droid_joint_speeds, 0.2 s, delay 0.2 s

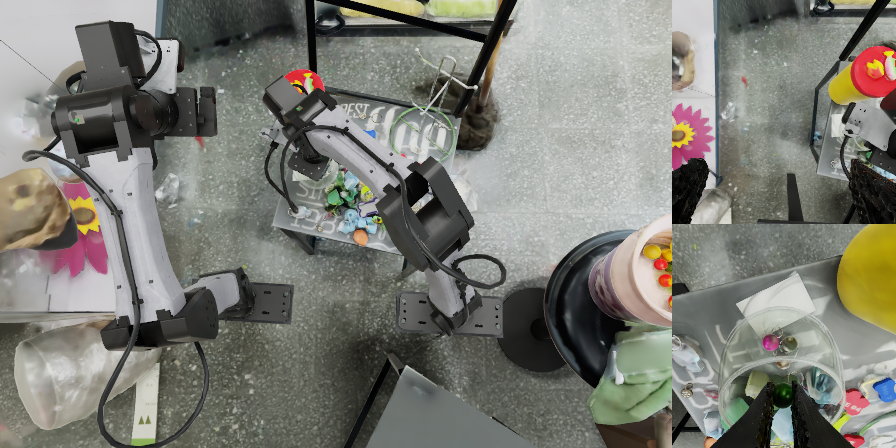R joints 45 116 91 -61 1 -22, 283 70 75, 6 4 -100, 91 -40 4, 14. L joints 13 77 99 -84 5 10, 273 261 318, 46 2 -89, 3 -100 -1, 94. Camera -30 -17 982, 20 4 -98, 6 -100 -3

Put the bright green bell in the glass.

[0.01, -0.01, -0.01, 0.00, 0.00, 0.01, 0.90, 0.00, 0.00, 0.00, 0.00, 0.00, 0.00, 0.00]
